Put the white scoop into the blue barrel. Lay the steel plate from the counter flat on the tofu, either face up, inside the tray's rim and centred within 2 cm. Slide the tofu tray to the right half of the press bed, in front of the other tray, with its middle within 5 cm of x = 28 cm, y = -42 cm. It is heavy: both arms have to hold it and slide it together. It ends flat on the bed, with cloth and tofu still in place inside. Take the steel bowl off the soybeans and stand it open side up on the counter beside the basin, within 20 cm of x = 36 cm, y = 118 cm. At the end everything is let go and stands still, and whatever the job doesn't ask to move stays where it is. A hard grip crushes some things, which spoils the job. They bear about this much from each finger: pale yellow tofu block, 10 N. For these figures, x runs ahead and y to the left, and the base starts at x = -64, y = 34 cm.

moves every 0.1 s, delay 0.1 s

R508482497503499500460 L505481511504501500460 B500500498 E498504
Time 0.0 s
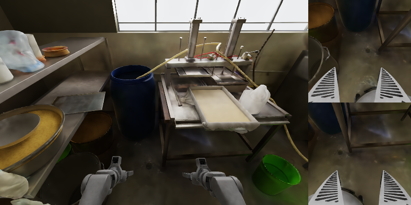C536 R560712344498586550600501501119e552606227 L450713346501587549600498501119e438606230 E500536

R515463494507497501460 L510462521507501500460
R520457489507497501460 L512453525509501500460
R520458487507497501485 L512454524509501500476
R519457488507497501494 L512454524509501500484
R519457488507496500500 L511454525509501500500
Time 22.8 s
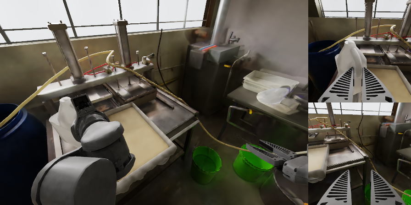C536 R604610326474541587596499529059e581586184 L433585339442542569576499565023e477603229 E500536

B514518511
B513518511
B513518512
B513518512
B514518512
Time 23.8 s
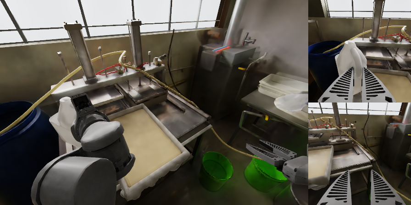C536 R604613329475541588596499528059e579589187 L432588344442542570577499564023e475606233 E500536

B514519511
B514519512
B514519512
B514518512
B511514508
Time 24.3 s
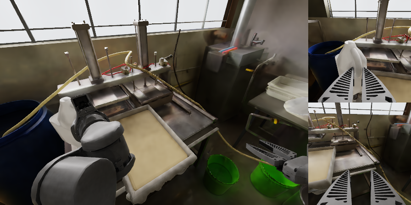C537 R601612327475541588596499528059e576588184 L430587342443542570577499564023e473605231 E500536

B507510505
B504507502
B502505501
hold
hold
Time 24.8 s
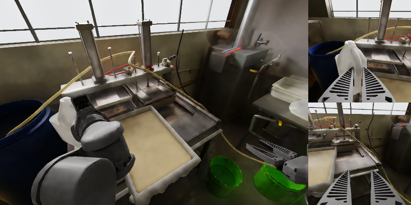C536 R602612328474541587596499529059e579587186 L431586342442542570577499564023e474604231 E500536

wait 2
L499499502e500500503
L495497509500500503490e496502507
L491494519501500506490e491504513
L485490528503499510490e484506518
L477485536504499513490e479507523
L469481543503498515490e476506531
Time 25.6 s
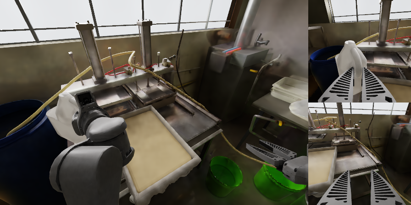C536 R603612328474541587596499529059e579587186 L425585349437535569575507565023e470606237 E500536

L460477549503497516490e472504539
L449472553503497517490e468502542
L437468553503496518490e465498544
L424464551502494517490e462494547
L411461546500492516490e460488549
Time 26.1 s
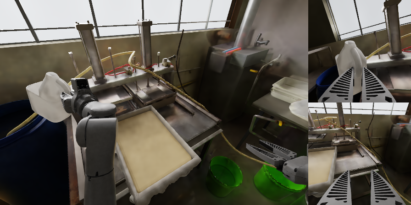C536 R603611328474541587596499529059e579587186 L397576372425515564566526571023e455606255 E500536

L399458538499491514490e460483549
L389457528499491511490e459478546
L381460516499490507490e460474543
L377466503498490503490e461470541
L379474491498491499490e462466537
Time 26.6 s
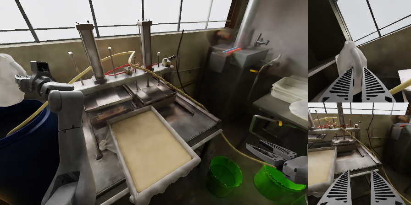C536 R603611328474541587596499529059e579587186 L339562383413504549546540579022e435597276 E500536

L384485481499493495490e464465532
L394497476500494491490e467464528
L410509475502497487490e470463524
L425518478504499485490e473464520
L442525484505501484490e476466516
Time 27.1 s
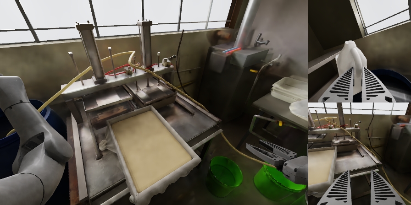C536 R603612328474541587596499529059e579587186 L285567370410521539544534583022e419581289 E500536

L459528494507504484490e479469512
L474526502508506485490e482472509
L486522509509507486490e485475507
L494517513509506488490e488479506
L499510514508506491490e491483504
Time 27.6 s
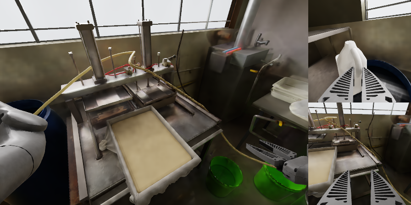C536 R603612328474541587596499529059e579587186 L270585367422540549556510582022e410569293 E500536

L502505513506505494490e494487503
L501499509504503497490e496492502
L500496505e498495501
L499496501
L499496501
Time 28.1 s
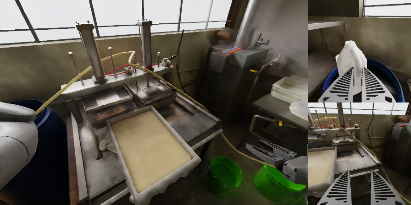C536 R603612328474541587596499529059e579587186 L271588372429543556561499579022e407564295 E500536

L499496501
L499496501
L499496500
L499498500
hold
hold
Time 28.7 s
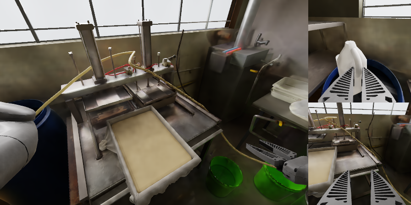C536 R603612328474541587596499529059e579587186 L271588372429542556561499579022e407564295 E500536

L500506500
L500512500
L500516501
L501517501
L501517501
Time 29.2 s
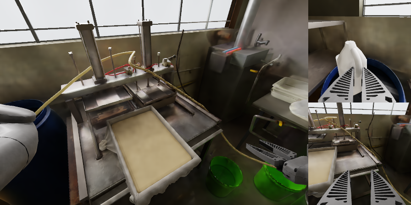C536 R603612328474541587596499529059e579587186 L270591372429542556561499579022e407566294 E500536

L500517501
L500517501
L500516500
L500516499
L500516500
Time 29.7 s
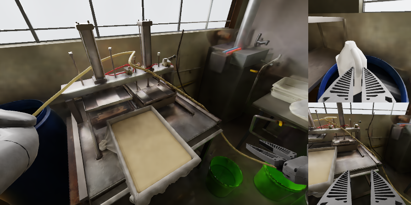C536 R603612328474541587596499529059e579587186 L270599372429542556561499579022e408568292 E500536

L500517500
L500517500
L499516499
L499516499
L499516499
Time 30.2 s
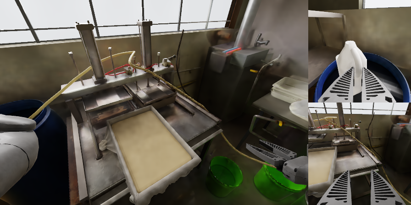C536 R603612328474541587596499529059e579587186 L270607372429542556562499579022e408571290 E500536

L499516499
L499516499
L499516499
L499516499
L499516499
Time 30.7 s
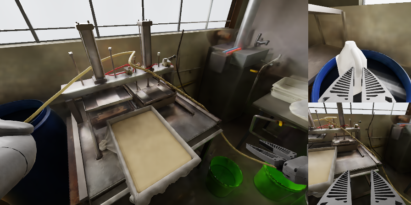C536 R603612328474541587596499529059e579587186 L270614372429542556562499579022e407572288 E500536

L499516498
L500516498
L499516499
L499516499
L499510498500499500539
